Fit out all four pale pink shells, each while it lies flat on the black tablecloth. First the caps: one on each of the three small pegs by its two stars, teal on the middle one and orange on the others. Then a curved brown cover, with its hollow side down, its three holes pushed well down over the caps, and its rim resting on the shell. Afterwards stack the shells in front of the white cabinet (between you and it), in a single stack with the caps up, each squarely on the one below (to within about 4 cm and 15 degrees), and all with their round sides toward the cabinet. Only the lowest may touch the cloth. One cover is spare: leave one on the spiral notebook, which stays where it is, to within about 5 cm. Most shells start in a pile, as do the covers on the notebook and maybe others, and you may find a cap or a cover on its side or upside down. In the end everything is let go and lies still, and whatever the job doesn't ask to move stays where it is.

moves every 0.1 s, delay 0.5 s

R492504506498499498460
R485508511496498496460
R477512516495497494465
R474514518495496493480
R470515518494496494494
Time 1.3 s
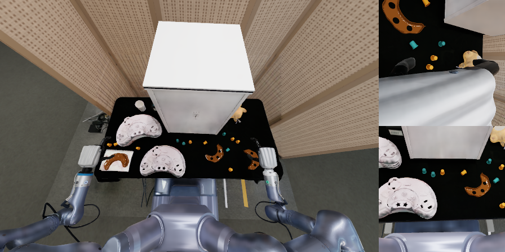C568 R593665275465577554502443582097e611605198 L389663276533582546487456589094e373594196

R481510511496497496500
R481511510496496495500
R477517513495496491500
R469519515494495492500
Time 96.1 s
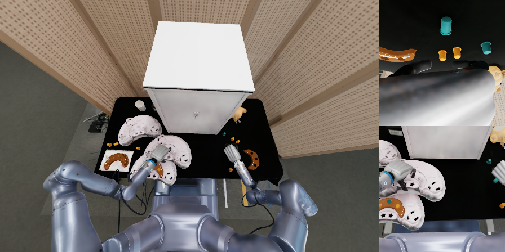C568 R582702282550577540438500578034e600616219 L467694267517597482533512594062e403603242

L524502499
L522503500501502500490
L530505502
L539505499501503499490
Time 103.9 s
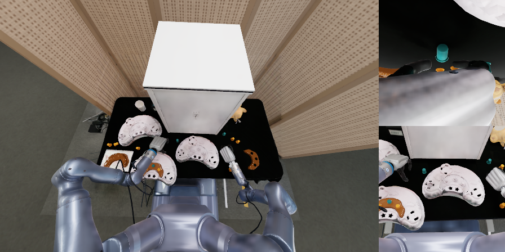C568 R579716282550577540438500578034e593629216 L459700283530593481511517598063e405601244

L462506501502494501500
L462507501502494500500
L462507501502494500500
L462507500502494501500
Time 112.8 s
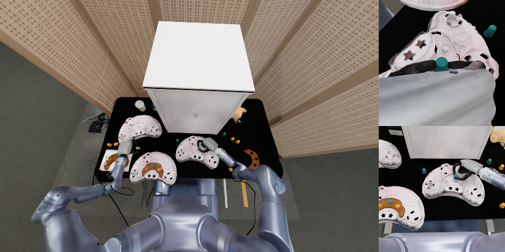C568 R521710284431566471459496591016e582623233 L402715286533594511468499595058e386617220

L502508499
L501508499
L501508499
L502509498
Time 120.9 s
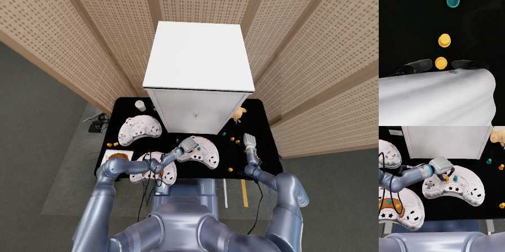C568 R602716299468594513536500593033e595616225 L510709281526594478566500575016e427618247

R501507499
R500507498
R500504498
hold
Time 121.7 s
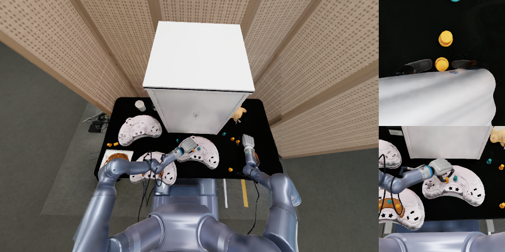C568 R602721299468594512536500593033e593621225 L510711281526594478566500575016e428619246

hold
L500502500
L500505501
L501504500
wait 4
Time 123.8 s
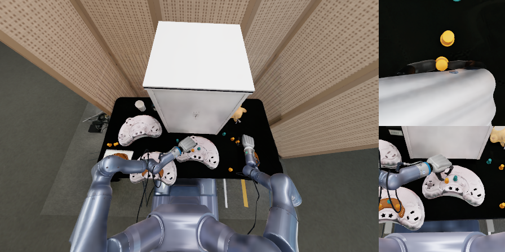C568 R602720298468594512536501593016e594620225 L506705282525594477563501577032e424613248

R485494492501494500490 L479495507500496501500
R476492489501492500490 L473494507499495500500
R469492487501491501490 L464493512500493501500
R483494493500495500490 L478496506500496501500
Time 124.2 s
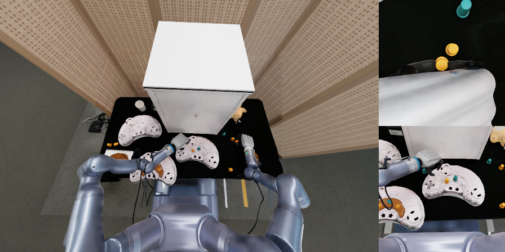C568 R597715297466593512529499596016e596616225 L494701286526594479556503583032e417607248

R483495493500496499490 L479496506500496500500
R476493491501494500490 L472495507499495500500
R468494488500493501490 L463494511500493501500
R482496493500496500490 L478497505500496501500
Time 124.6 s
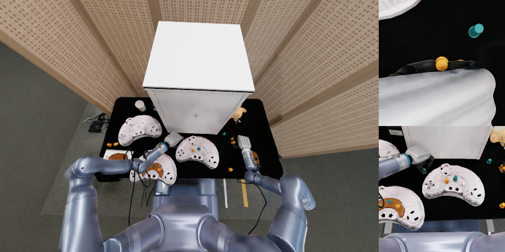C568 R587712294464593510518497598016e598613224 L483698290526595481550504587032e411603246

R481496494500496500490 L479498505499497501500
R475495491500495499490 L472496507499495501500
R468495489500494500490 L463495511501493502500
R481497494500497500490 L478498506500496501500
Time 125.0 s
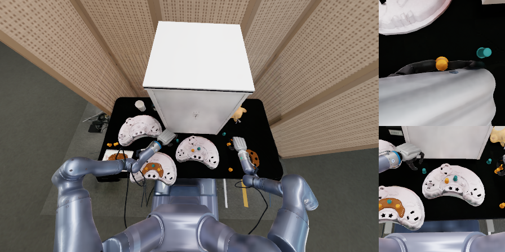C568 R578709291464593507510496599016e598612224 L472696293527595483543504590032e406600244

R481499493500497500490 L479498505500497500500
R475498491500496500490 L471497508500495501500
R467498488499495501490 L462497511500493502500
R481498493499497500490 L478498506500496501500
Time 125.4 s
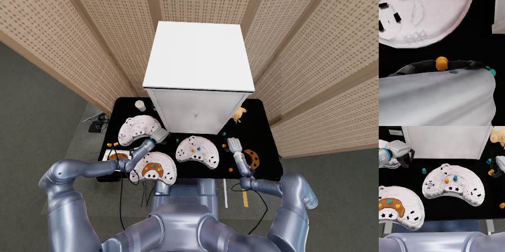C568 R568707287464593505503496600016e598611226 L461695296526595484537505593033e401597242

R482499494499497500490 L478499506500497501500
R477499492499497499490 L472499508500495501500
R468499489499496500490 L462499511501493502500
R480499494 L478499505500496501500
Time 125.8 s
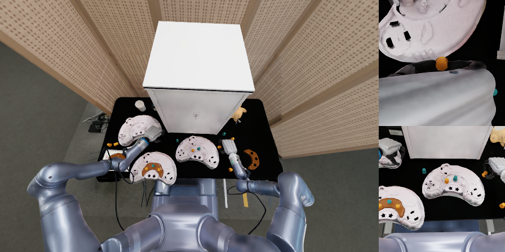C568 R558706284464593503497496600016e596612227 L450694299526596486530506595033e397595239

R483500495499498500490 L478500505500496501500
R480501493 L471501508500495501500
R472501490499497500490 L463501510500493502500
R483501494 L478500506500496501500
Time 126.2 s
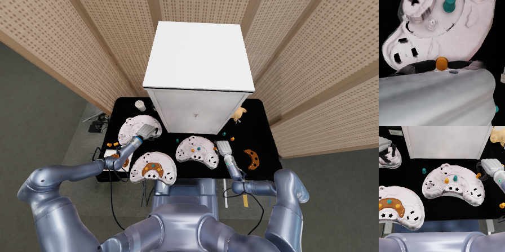C568 R549706281465594500492497600016e594613229 L440694303525596488523506597033e394594237

R488502496 L479502506500496501500
R487504495499499500490 L471504508501494502500
R484504494 L468505508501493502500
R490502497 L480504504500495501500
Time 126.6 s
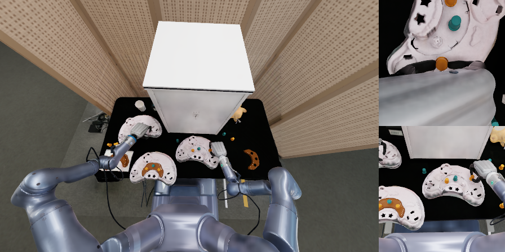C568 R541706279466594498488498599016e590616231 L428694306524596490516506599033e392593235

R495502498 L485506503500496501500
R498503499499500499490 L485508504500495501500
R498503499 L485508503500495501500
R498502499 L489506503500496501500
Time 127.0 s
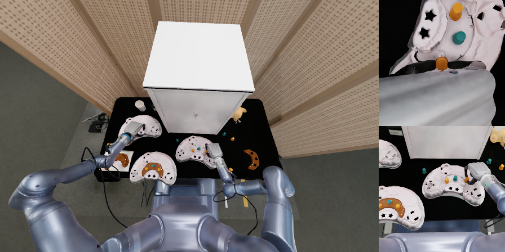C568 R534707277466594496486499599016e587618232 L417695309523597493508505600033e391594234

R499502499 L491505502
R499501499 L493504502500498500500
R499501499 L493504501
L496503500
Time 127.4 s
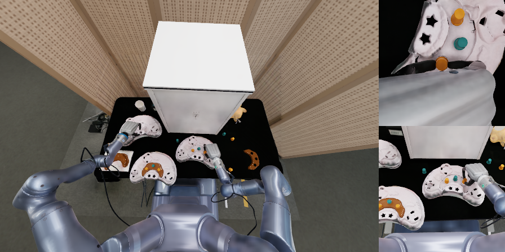C568 R532708276466594495486500599016e586620233 L410697311521598495501505600033e391596233

R499502500 L497504500500499500500
R499503500 L499506501
R499503499 L499507501500498500500
R499502499 L499504500
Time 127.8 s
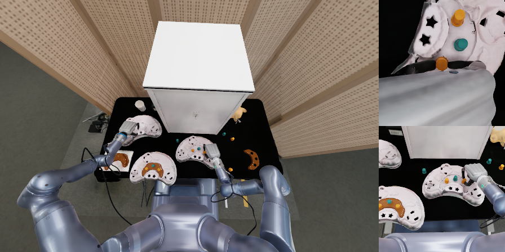C568 R532708276466594495486500599016e585620233 L407699313520598496497504600033e391598233

hold
hold
hold
hold
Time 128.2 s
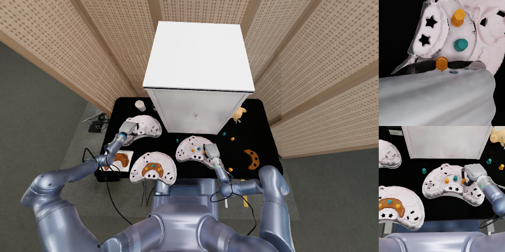C568 R532709276467594495486500599016e585621233 L405701313520598497495504600033e391600233

R501503499
R502506499500499500490
R502507499
R501507499
R500504499
hold
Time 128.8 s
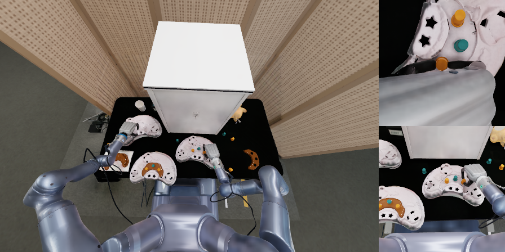C568 R531709276466594495486500599016e585621233 L405701313520598497494505600033e392601234

hold
hold
R500503500
R500506501
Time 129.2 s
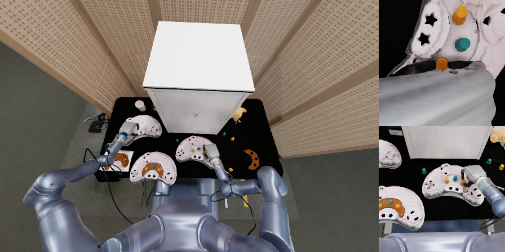C568 R532712276466594495485500599016e584622232 L405701313520598497495505600033e392601234

R500504501
hold
hold
hold
R500499500500500500527
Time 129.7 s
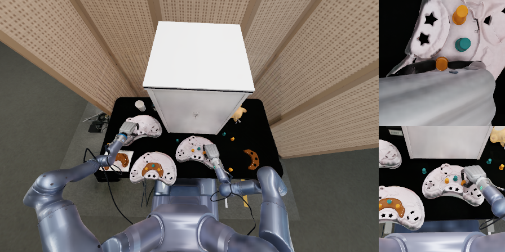C568 R532713276466594495485500599016e584623232 L405701313520598497495504600033e392601234

R500499500500500500527
R500490500500500500515
R501481501
R503481503
R506486502
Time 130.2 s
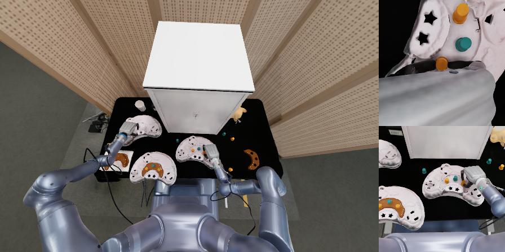C568 R532713276467594495485500599018e584623232 L405701313520598497495504600033e392601234

R519489500
R530489498
R532491497
R531494495
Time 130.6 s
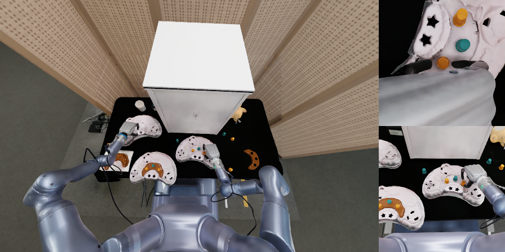C568 R532709276466594494485501599032e586620232 L405701313520598497495504600033e392601234

R534497494
R538498493500500498500
R525498496
R525499495500500498500
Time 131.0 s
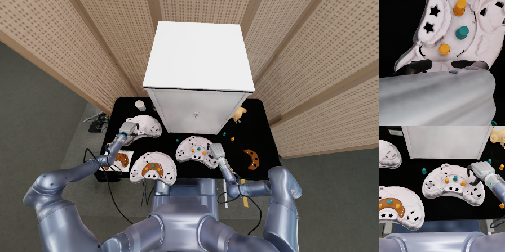C568 R540704275466594495485500599033e591614231 L405701313520598497495504600033e392601234

R530500492500500498500
R539501491500500496500
R524500494
R524501494501500498500
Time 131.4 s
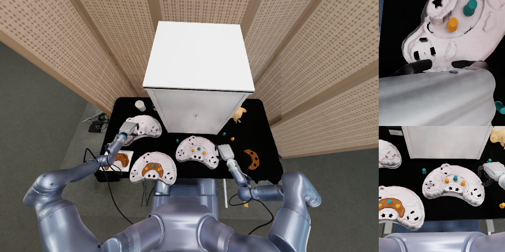C568 R553703273467594495485500599033e598607227 L405701313520598497495504600033e392601234

R529502492501500498500
R538503490501500496500
R525500493
R525501492500500497500
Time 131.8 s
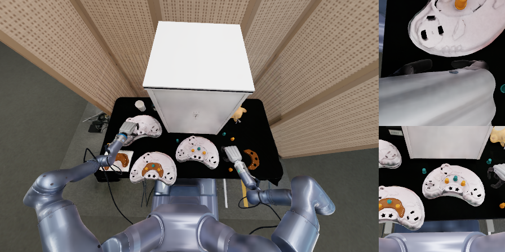C568 R565703270469595495486501599033e602604223 L405701313520598497495504600033e392601234

R529502491501500497500
R537504489501501496500
R524502492501500497500
R523502492501500496500
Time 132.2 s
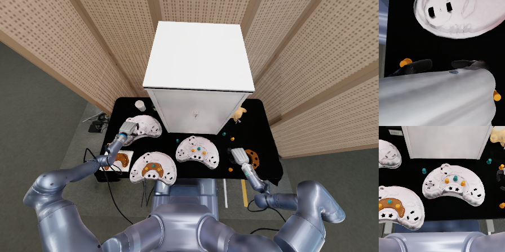C568 R576703267472596496486500599033e605602219 L405701313520598497495504600033e392601234

R528503490501501496500
R534506486501501495500
R521504491501500497500
R520505490501500497500
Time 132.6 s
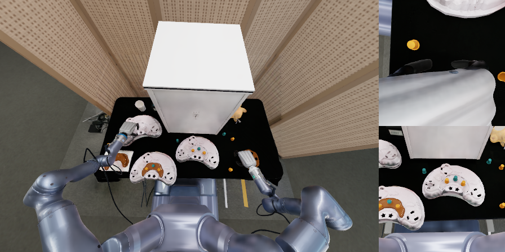C568 R587705263475597497486500599033e607602215 L405701313520598497495504600033e392601234

R526507489502501495500
R532510485501502494500
R520506491501501496500
R516507492501501495500
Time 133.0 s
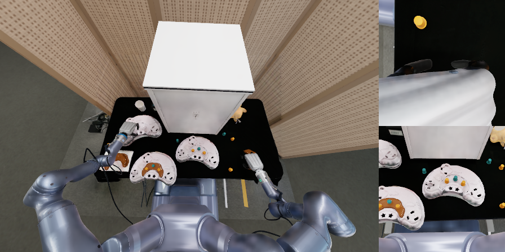C568 R599706259481598498487499599033e608604210 L405701313520598497495504600033e392601234

R515508493501502495500
R515509492501502495500
R512507495501502496500
R510505495501502497500
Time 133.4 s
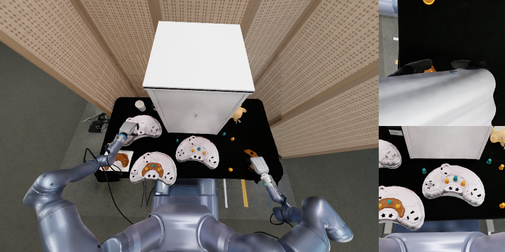C568 R610709255487599500489498599033e609607206 L405701313520598497495504600033e392601234

R508504497
R507504497501501498500
R504503498
R502504499501501499500
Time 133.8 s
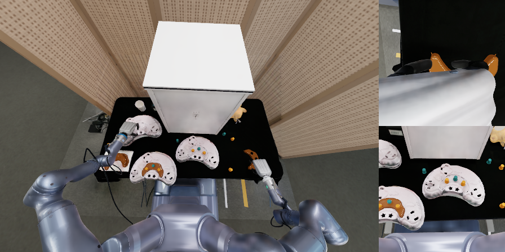C568 R616712252495600502491498600033e609611203 L405701313520598497495504600033e392601234

R502505500501501498500
R502507499
R501504500
hold
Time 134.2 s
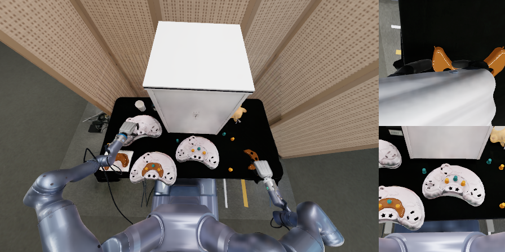C568 R619714250498600503493497600033e608614201 L405701313520598497495504600033e392601234

hold
hold
hold
R499502500500501500519
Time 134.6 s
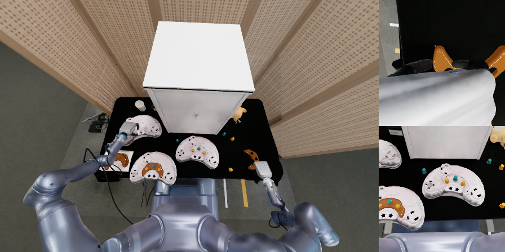C568 R620716250500600503493497600033e607616200 L405701313520598497495504600033e392601234

R499504500500501499519
R499507499500500500510
R500508499
R500506499
R499506499
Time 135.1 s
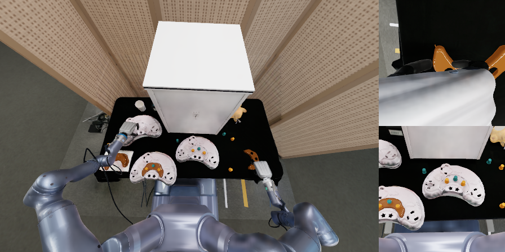C568 R620716250500600504494496600037e607617200 L405701313520598497495504600033e392601234

R499507499
R499507499
R499504499
R499502499
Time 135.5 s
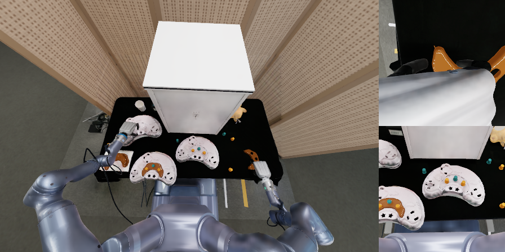C568 R620718250500600504494496600048e606619199 L405701313520598497495504600033e392601234

hold
hold
hold
hold
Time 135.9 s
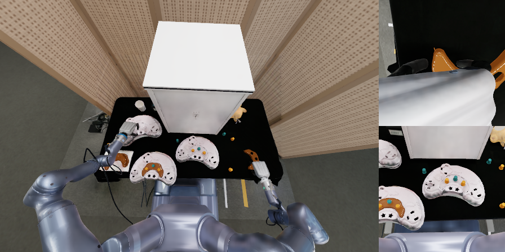C568 R620721250500600504494496600048e605621199 L405701313520598497495504600033e392601234

R500500499500500500460
R500500499500500500460
R500500500500500500473
R500500500499500500473
R500500500499500500473
R501494500
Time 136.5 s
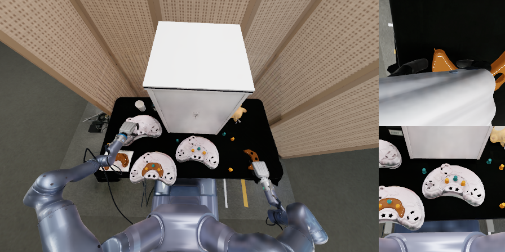C568 R620721250500600504494496600040e605622199 L405701313520598497495504600033e392601234

R501488500
R496482503501496500490
R490478507501492501490
R477475510500486501490
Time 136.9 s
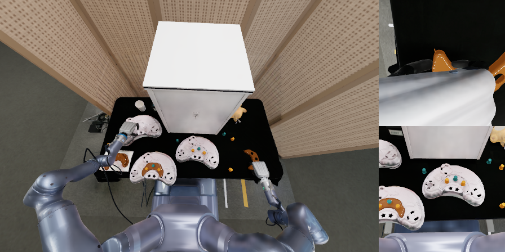C568 R620721250500600503494497600032e605621199 L405701313520598497495504600033e392601234

R467471512501483501490
R464476512501484501490
R467482510500486501490
R470485510500487501490
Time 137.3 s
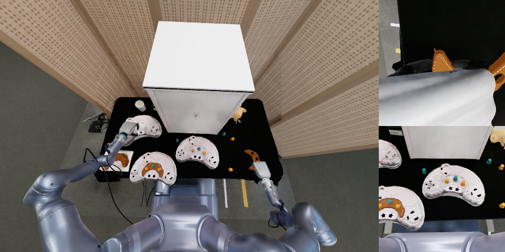C568 R618716249499600503491497600031e607616200 L405701313520598497495504600033e392601234

R469486510501487501490
R467487510501487501490
R466488510501488501490
R466490510501488500490
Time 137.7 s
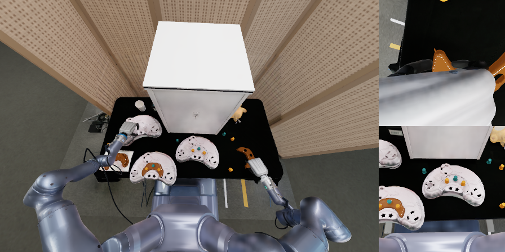C568 R606707253498600502469497595031e609608207 L405701313520598497495504600033e392601234

R465492509500488500490
R465492509500487501490
R480494506500492500490
R479496506500493500490
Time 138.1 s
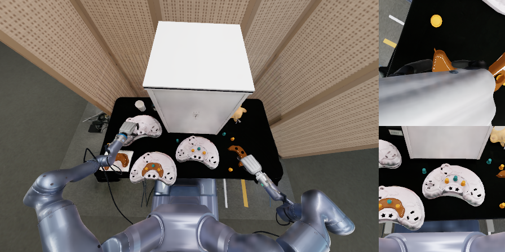C568 R592703256496600502452497588031e608603213 L405701313520598497495504600034e392601234

R471497508500490500490
R463495510501487501490
R463496509501487501490
R462498508501487501490
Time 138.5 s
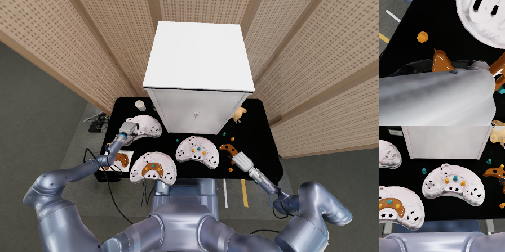C568 R579700260495600501438496578031e605600219 L405701313520598497495504600034e392601234

R464498508501487500490
R464500508501487500490
R463501508501486500490
R466501507501487501490
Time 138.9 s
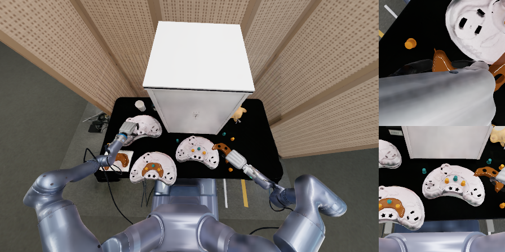C568 R568699262496600500427497569031e601598225 L405701313520598497495504600034e392601234

R469502507501488500490
R472504506501488500490
R474503505501489500490
R483502503501492500490
